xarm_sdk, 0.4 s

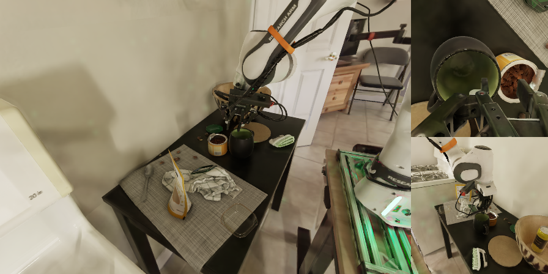R 498 -82 138, 20 8 -98, 92 33 21, 40. Camera 306 577 549, 36 -75 -55, -91 -40 -5
arm.set_servo_cartesian([498.5, -82.1, 138.1, 167.7, -0.2, 110.0])
arm.set_gripper_position(386)

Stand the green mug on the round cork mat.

arm.set_servo_cartesian([510.1, -80.9, 100.6, 167.9, 0.0, 109.9])
arm.set_gripper_position(326)
